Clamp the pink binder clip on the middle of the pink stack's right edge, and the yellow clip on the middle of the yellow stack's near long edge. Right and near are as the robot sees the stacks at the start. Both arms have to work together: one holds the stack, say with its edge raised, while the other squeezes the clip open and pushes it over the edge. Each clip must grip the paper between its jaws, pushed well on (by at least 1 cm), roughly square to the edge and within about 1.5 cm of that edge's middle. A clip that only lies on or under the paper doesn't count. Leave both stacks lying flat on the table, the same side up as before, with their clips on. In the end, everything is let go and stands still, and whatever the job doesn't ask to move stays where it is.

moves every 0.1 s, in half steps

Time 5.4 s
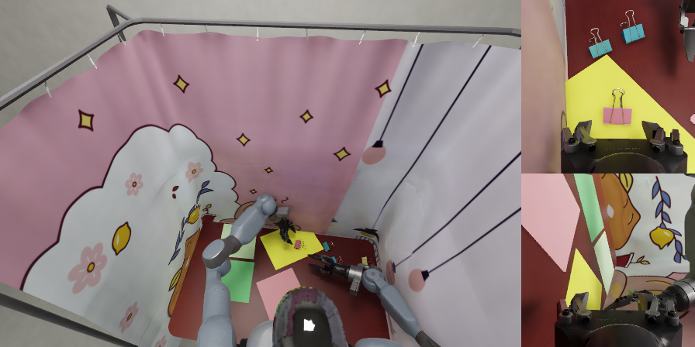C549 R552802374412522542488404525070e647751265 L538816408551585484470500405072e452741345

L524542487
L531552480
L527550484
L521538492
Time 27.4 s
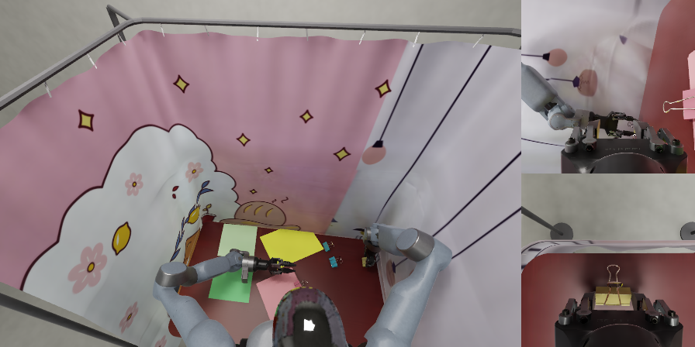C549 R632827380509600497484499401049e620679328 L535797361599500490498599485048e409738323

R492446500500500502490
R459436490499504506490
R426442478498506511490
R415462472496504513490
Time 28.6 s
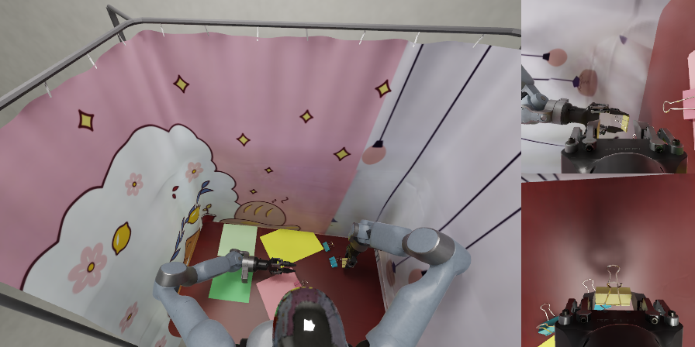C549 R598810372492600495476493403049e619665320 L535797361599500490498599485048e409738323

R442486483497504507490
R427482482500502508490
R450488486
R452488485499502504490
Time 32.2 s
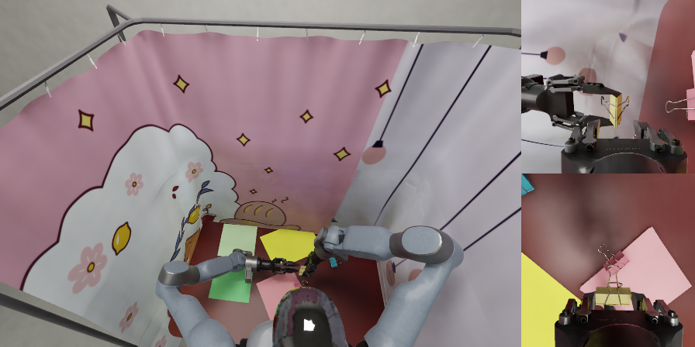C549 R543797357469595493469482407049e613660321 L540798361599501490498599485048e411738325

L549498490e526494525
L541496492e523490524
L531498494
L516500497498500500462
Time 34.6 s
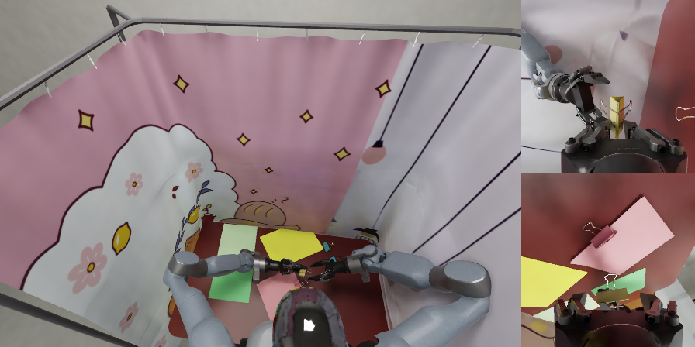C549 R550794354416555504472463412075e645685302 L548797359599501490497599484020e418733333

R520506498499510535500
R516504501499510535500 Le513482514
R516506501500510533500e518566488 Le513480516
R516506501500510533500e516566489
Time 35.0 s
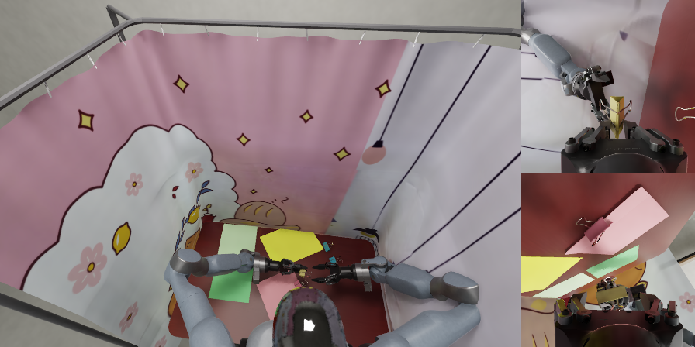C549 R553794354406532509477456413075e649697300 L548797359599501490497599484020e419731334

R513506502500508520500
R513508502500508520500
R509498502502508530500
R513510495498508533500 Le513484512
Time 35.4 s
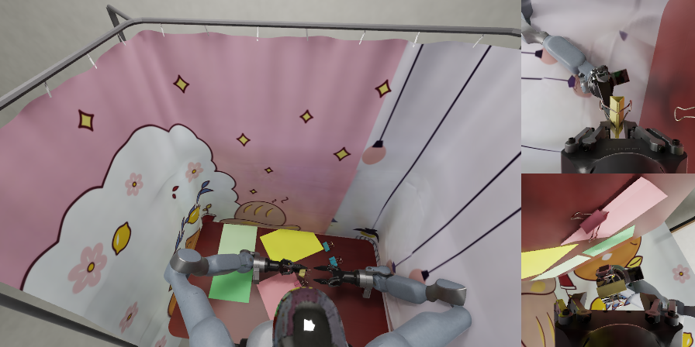C549 R555794354402512515481452414075e649707300 L548797359599501490497599484020e419731335

R512508498498510533500e502582489 Le513484514
R508510500454508526500e506558480
R507506503409506523500
R503496505398504521500
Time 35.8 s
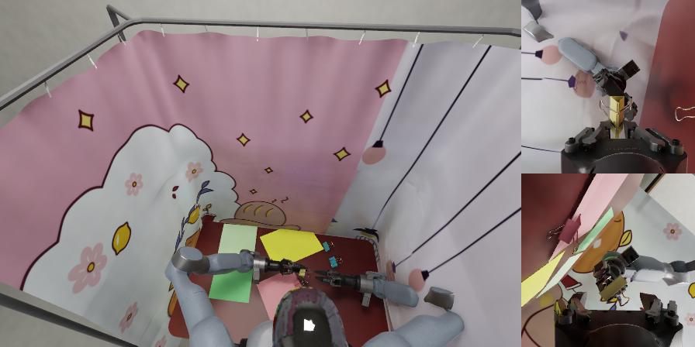C549 R556796354402501519487423438075e649716299 L548797359599501490497599484020e420730336

R500498500396502521500
R500498498396500521500e501506496 Le513486512
R497498496396500521500e503506493 Le513486512
R503496504444502513500
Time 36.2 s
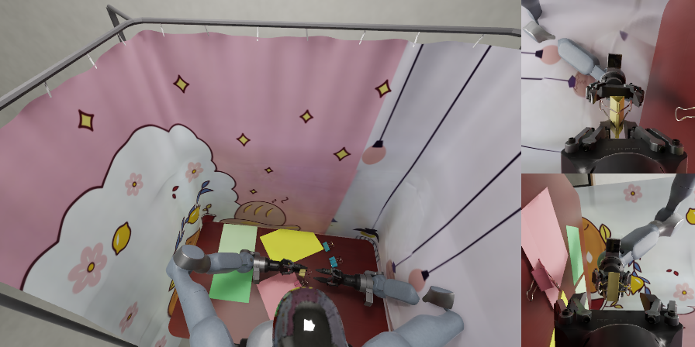C549 R556796354402500519502401514075e649716299 L548797359599501490497599484019e422728337

R502500500488500502500
hold
hold
hold
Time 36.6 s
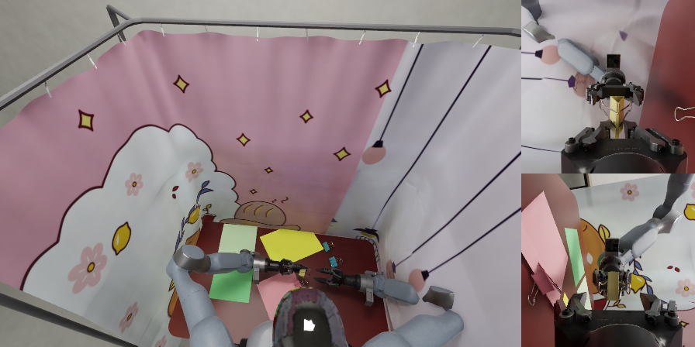C549 R556796354402501519503402517075e649716300 L548797359599501490497599484019e422728337

hold
hold
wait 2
R482498500498500502495
R463498499499498504495
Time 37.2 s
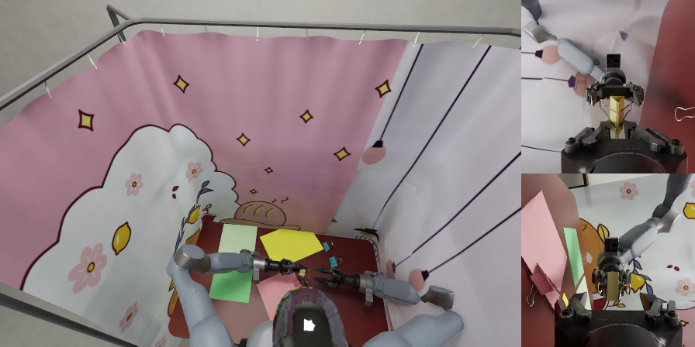C549 R555796354402500519503402518073e649717300 L548797359599501490497599484019e422728337

R457498499
R464498503
R478498504500500502471
R488498502500498502471 Le510490508
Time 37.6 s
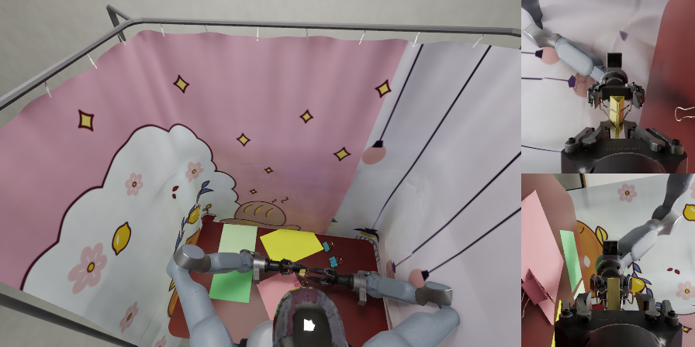C549 R549796354402499518505402518055e647718303 L548797359600501490497599484020e422728337

R494500501500500500479 Le510490508
R496500503500500500493
R498500502500500500494 L500500498500502500531
R498500502500500500494 L498498500500500500531
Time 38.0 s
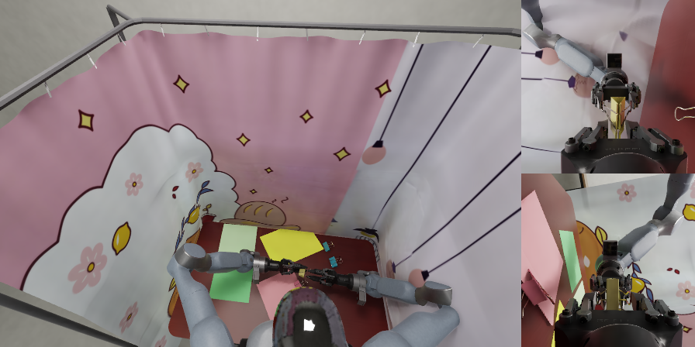C549 R549796354402499518505402518047e647718303 L548797359599501490497599484025e423727338

R498498500500500500504 L494500501500500500523
R498498502 L490502500500500500507
R499500504499506496500 L470506504495496503500
R501504506498514492500 L453508510491492506500e476478491
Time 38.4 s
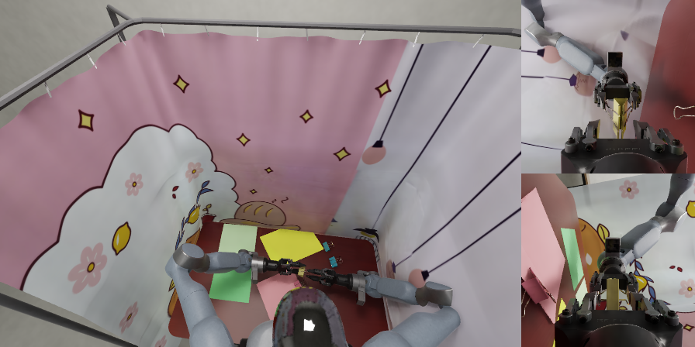C549 R548796355402501521503402519045e648717302 L545797360600502491497598482048e421725337

R501502506496516493500 L461508510482484510500e471470488
R499502504494514493500e511482482 L477508509474478511500
R499504504496514491490e511482482 L485510505470478512500
R501504504496516491490 L483514507470480514500
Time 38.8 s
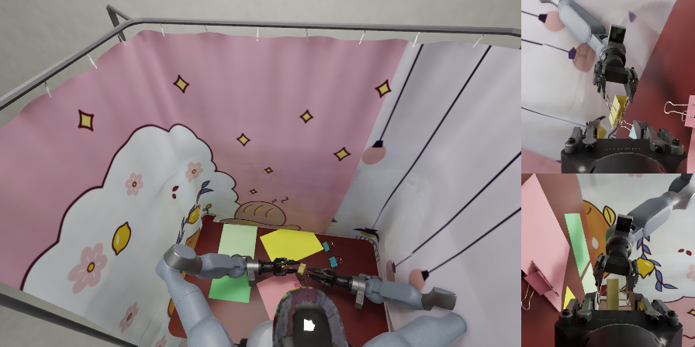C549 R549798357406509532498402521043e650714297 L540799364599510506493593463048e415720334

R501504506496516493466 L486512511472480514500
R501504506496514493468 L486514513472478514500
R502506508496514493476 L490518510470478514476
R502506508496516493483 L490518512472478514476
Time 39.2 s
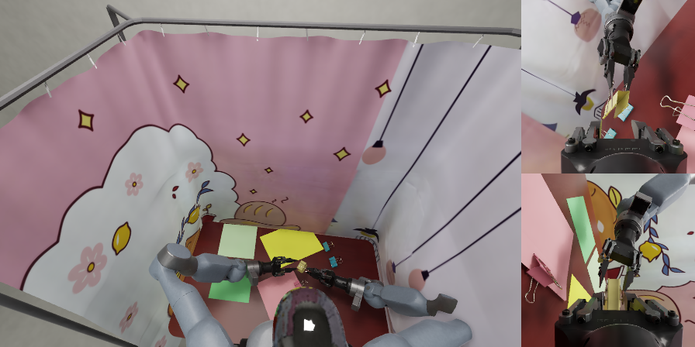C549 R549799359410514541495403523027e652712293 L538802367596522518491583445043e412715333

R500508508496516491483 L492516512472478514482e483488487
R500508508496514491483 L491518514472478514494e485490487
R500506510496514493490 L495516515472478512500
R502508510496516493490 L495516515472478512500
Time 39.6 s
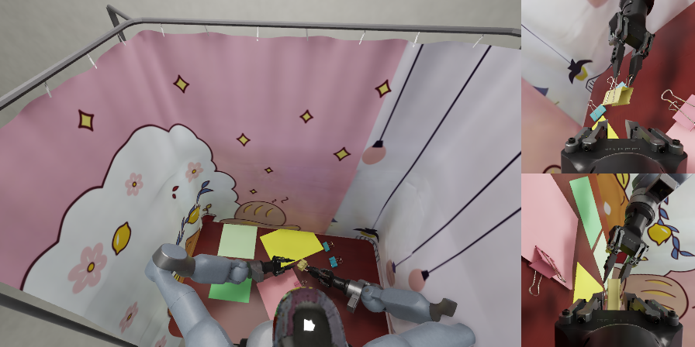C549 R550801362416521551492404527027e653711290 L536806371589536528495569428025e410713331

R500510510496516491490 L495516515472478514500
R500510512494516493490 L495518513472478514500
R501508514496514493490 L497516515472478514500
R501508514496514491490 L495520515472478514500
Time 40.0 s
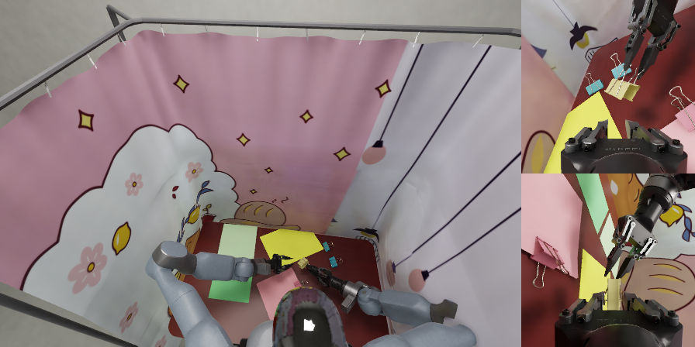C549 R551804365426530560488406531027e654711290 L534811375578553533504549413025e411710332

R500508512496516493490 L497518515474480513500e505502505
R498506513496516493490 L495520515472478514500e507506505
R498510513496514491490 L495522513472476514500
R496508513496514493490e498512502 L494526511472478514500
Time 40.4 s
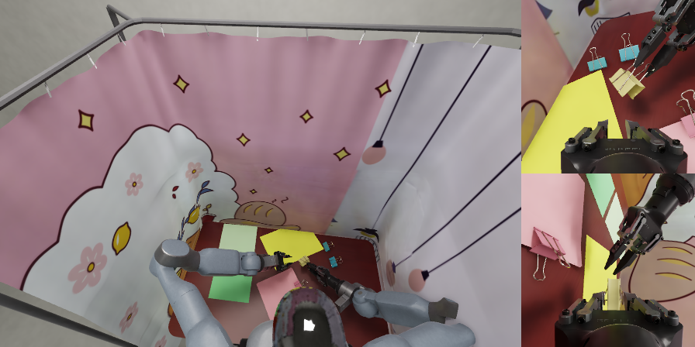C549 R551806369436536568486407535027e653712291 L534815378567567533515531406025e414710334

R498510513496514493490e499514504 L495526513472478514500
R500512510496514493490 L491524518475478515500
R497506505497508496490 L495514513486488509500
R496504503497506496490 L494514511487490507500e511508506
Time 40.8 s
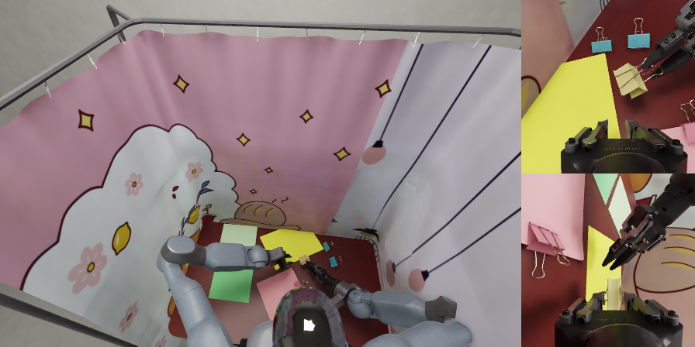C549 R552808371443540572485409538027e653714292 L534818379558577529525517405025e418710337

R502506508497510495490 L489520508484486509500e514508509
R497504507497508495490 L495518507486486509500
R496502501 L495514505491490508500
R498502502500504498490 L495514503491490508500
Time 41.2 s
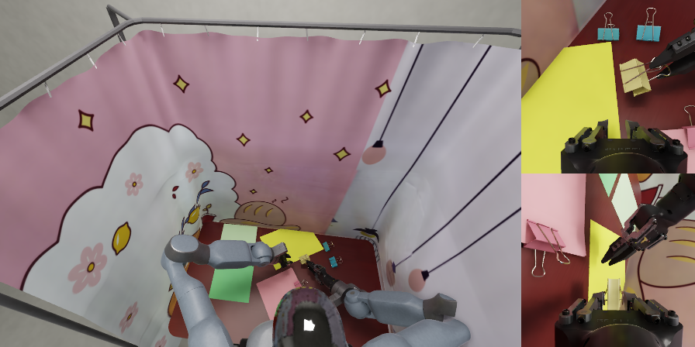C549 R552809372448543574484410541027e652714294 L533820380552581526531510406025e420711339

R501504506499508496490 L492516502487488507500
R497506505497508496490 L495518503485488507500e530482518
R497504505497508496490 L493518504486488509500e537474521
L491510508495494507500
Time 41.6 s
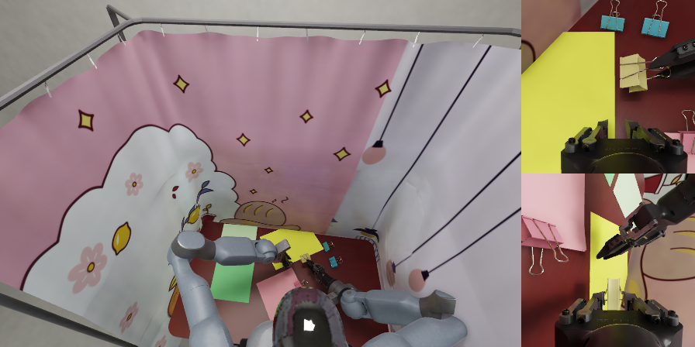C549 R552810374454545576484411542027e651716296 L534823379547586521539501408025e426709342

L490506510
L489506504
L491506504
L492506502
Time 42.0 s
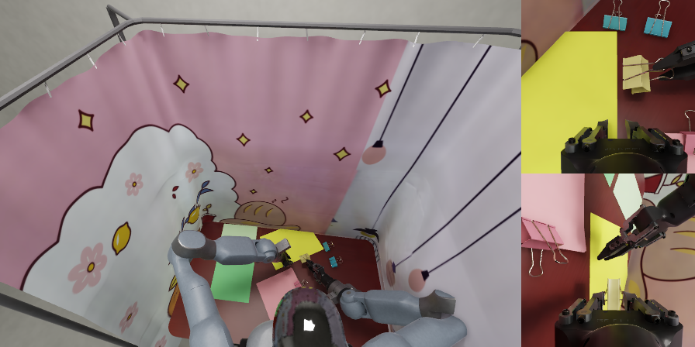C549 R552810373454545576484411543027e651716296 L534823380546586521539501408025e426708342

L490506502
L495502503
hold
hold
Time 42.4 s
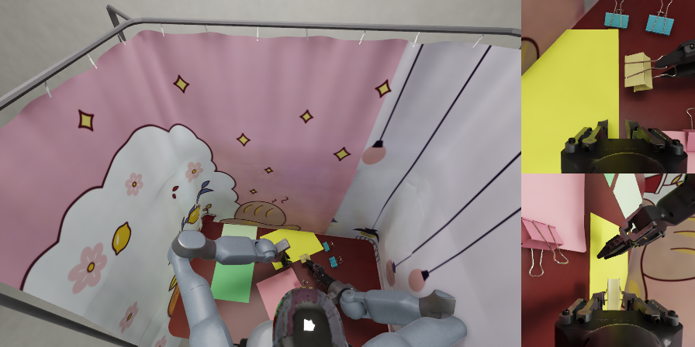C549 R552810373454545576484411543027e651716296 L533823380545587521540502408025e426708342

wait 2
L498506498
L497510496
L499510496
L499512496e516486509
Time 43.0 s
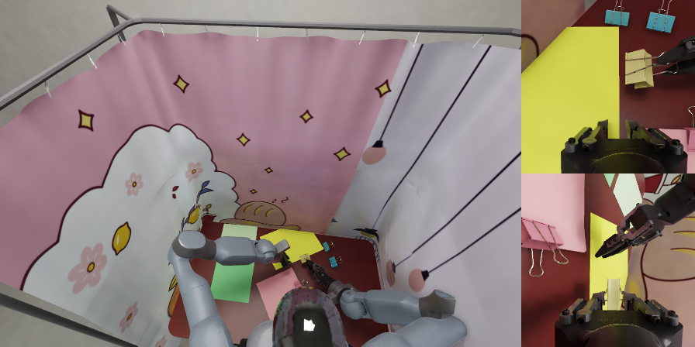C549 R552810373454545576484411543027e651716296 L532825380545587521540502408025e426709342

L500514498e520482510
L498510500
L500510500
L502512498
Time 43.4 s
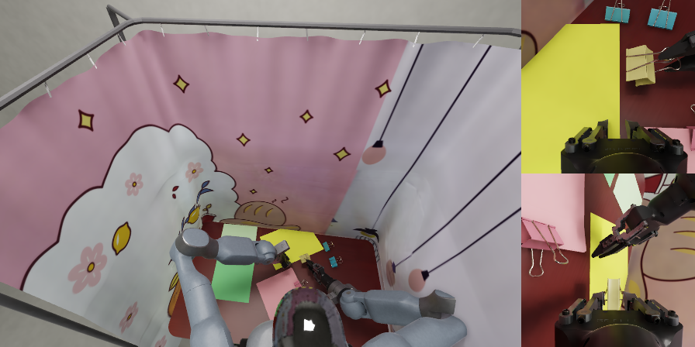C549 R552810373454545576484411543027e651716296 L532827380545587522540502408025e429706344

L499512496
L499514496e513494505
L502514498e516494507
L498512498
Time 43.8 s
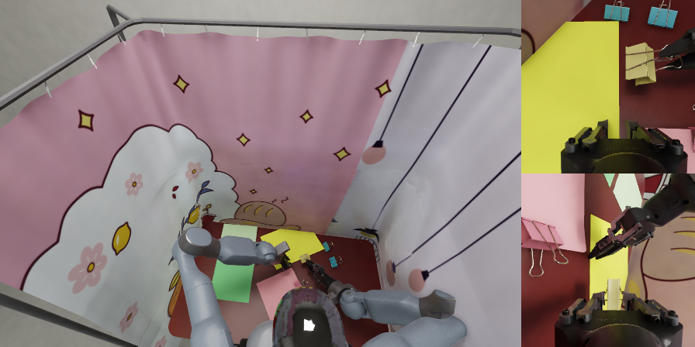C549 R552810373454545576484411543027e651716296 L533829380546586522540502408025e431706344

L495516497
L500500500500500500500
L500500500
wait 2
L500500498
L500498498
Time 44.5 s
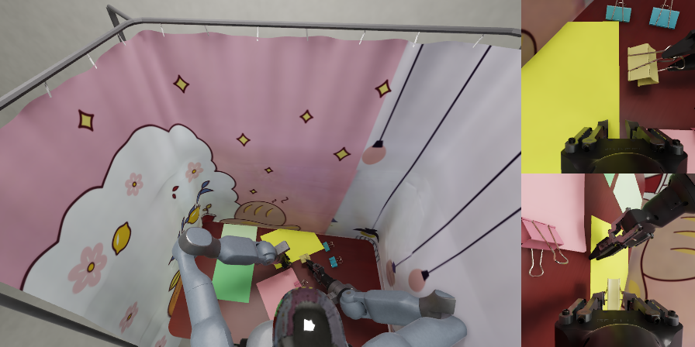C549 R552810373454545576484411543027e651716296 L533829381546586522540502408025e431706345

L500498498500500500475
L500500498500500500475
L502500498500500500484
L502500498500500500491
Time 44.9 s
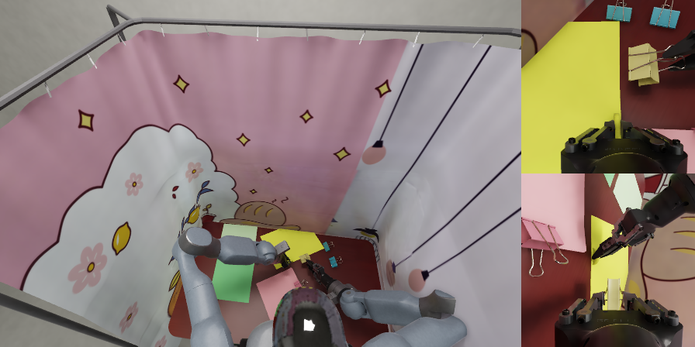C549 R552810373454545576484411543027e651716296 L533829381546586522540503408009e431706344

L502500498500500500491
L502500498500500500491
L498476502484500493491
L496452509471500486491
L489432537471498486491
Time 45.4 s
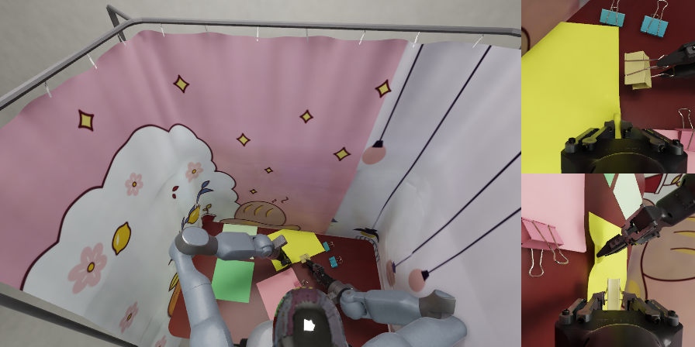C549 R552810373454545576484411543027e651716296 L533823379551586508538486409009e429704343

L489430537471498486491
L493456528484496491491
L492486522
hold
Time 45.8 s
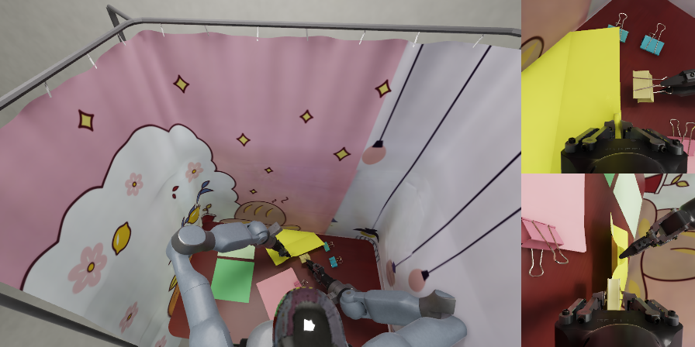C549 R552810373454545576484411543027e651716296 L532815383556583500539475411009e428701343

hold
hold
R495512507502498502490
R493522514502496502490
R494528522502496502490
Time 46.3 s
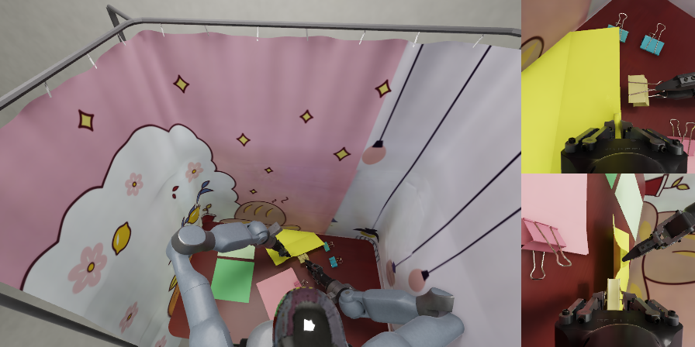C549 R551812374452544576484411542027e650717298 L532815383556583500539475411009e428701343

R493522528 Le517480505
R492520530 Le520474506
R490516531
R491512528
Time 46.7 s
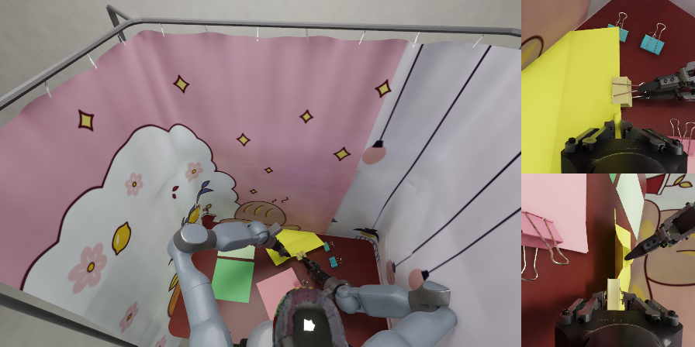C549 R548816380452543576484410541027e646720303 L532815383555583500539475411009e430698343

R493510526
R496502519493500495514
R498494513484498491511e504480499 Le517478505
R495482513480498492520e506472499 Le520478506
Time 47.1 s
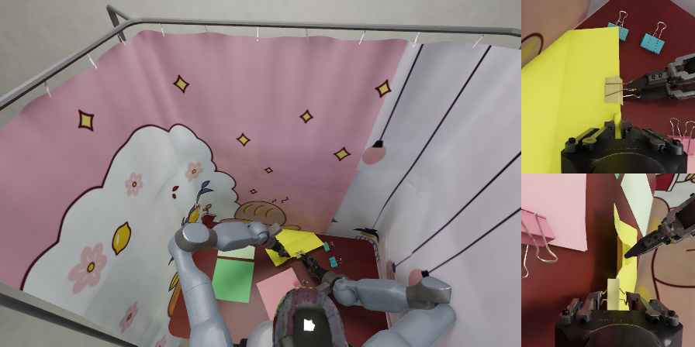C549 R547817383453552572480415548040e645719306 L531816383555583500539474412009e431697344

R496482511480500492513
R502482500489500496519
R506478491500500500514
R513480481500500500509 L503524495516500507491
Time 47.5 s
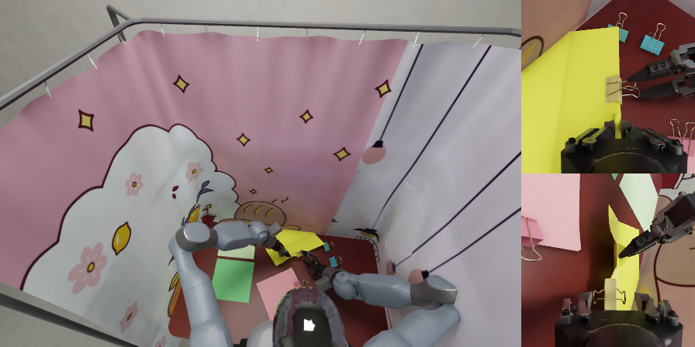C549 R548813383455558568478419554060e647714304 L531816385555584503540478411009e432696344

R514480477 L504548491529500514491
R514476479 L511554471529504514491
R514476477 L508552470529504514491
R511474482 L504538479516502509514
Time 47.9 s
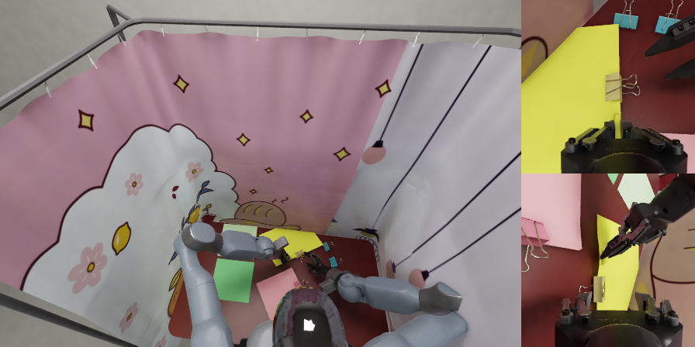C549 R551808379455558568478419554061e650711298 L532825383546586522540502408009e435698346

R507474484 L504526479502502502511
R506474489 L497514496500500500509
R504476491 L495510497
R503478493 L496506499
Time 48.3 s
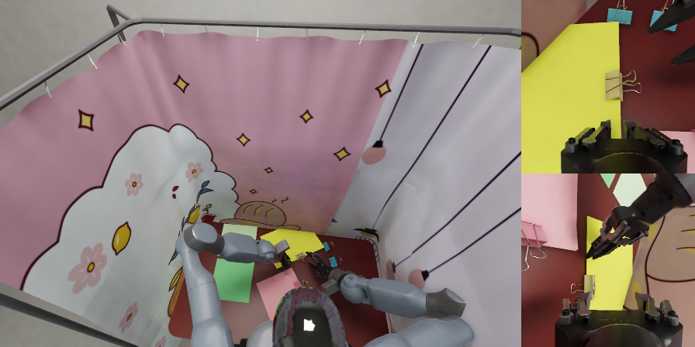C549 R552804377455558568478419554061e652709294 L533827382546586522540502408018e436699346

R503480493e509500476 L498506498
R503488495e507504482 L495476497500500500521
R500496500 L495450497500500500521
R500500498 L498448498500500500515e475478487
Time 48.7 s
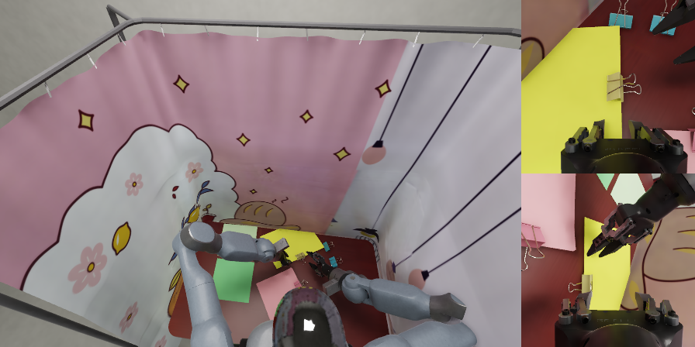C549 R552801376455558568478419554061e653709291 L532823382546586522540502408035e434696345

L499458496e475486487
L496466493
L497466495
L499470494
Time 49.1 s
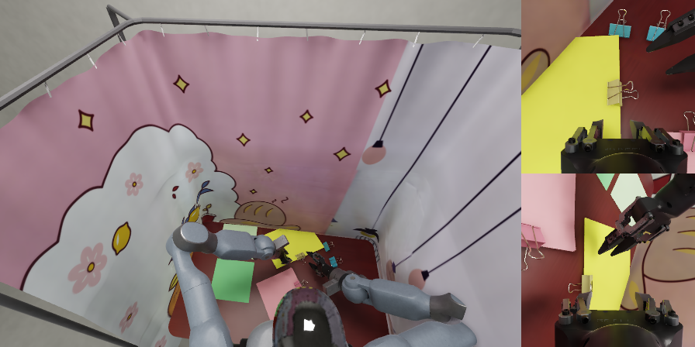C549 R552801376455558568478419554061e653709291 L531815381546586522540502408038e430693343

L497478495
L499482494
L499484496
L499486496
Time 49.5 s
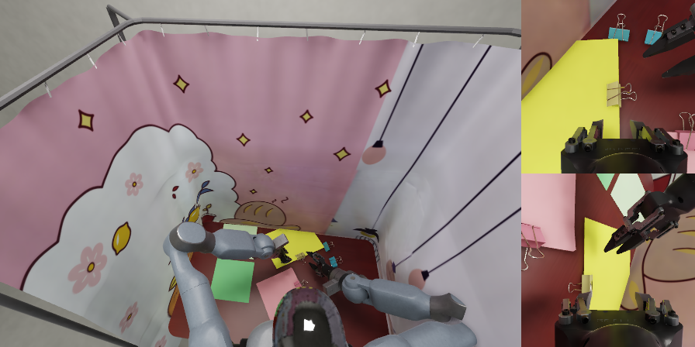C549 R552801376455558568478419554061e653709291 L530812381546586522540502408038e429690341

L498486498
L499486496e505480497
L500488498e508478498
L499494496
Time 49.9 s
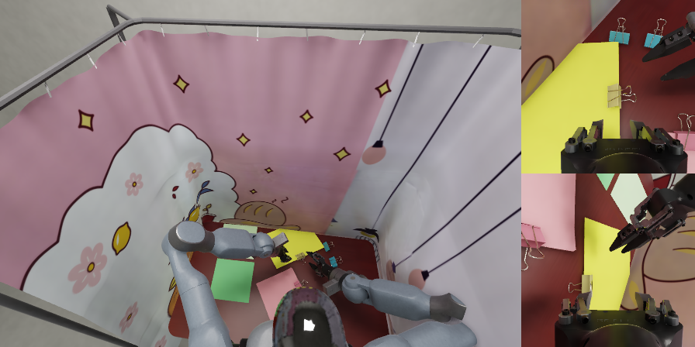C549 R552801376455558568478419554061e653709291 L530809381546586522540502408038e429687341

hold
hold
hold
hold
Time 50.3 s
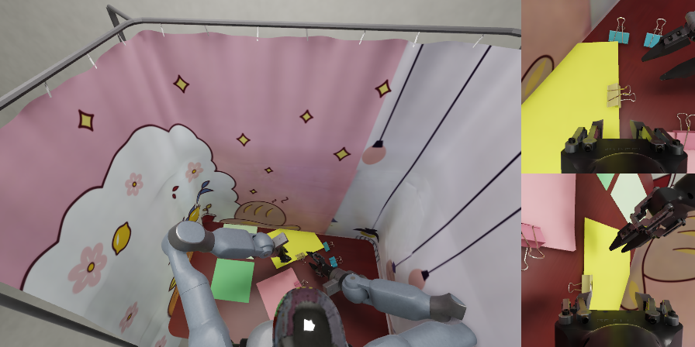C549 R552801376455558568478419554061e653709291 L530809381546586522540502408038e429687341

hold
hold
hold
hold
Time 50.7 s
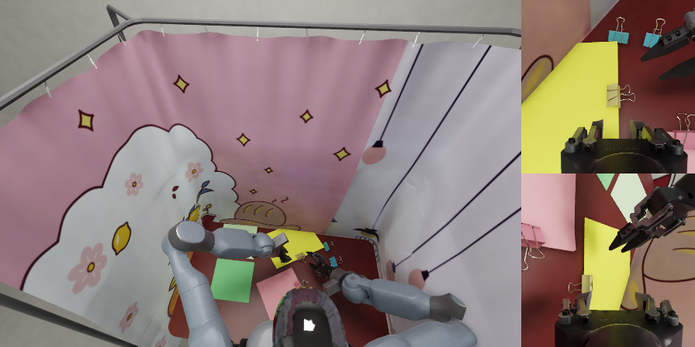C549 R552801376455558568478419554061e653709291 L530809380546586522540502408038e429687341

hold
hold
hold
hold
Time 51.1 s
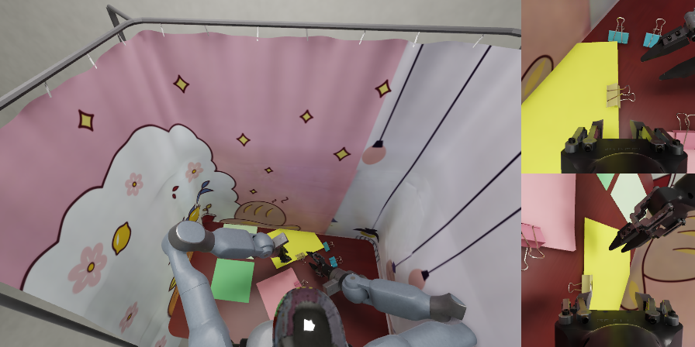C549 R552801376455558568478419554061e653709291 L530809380546586522540502408038e429687341

done
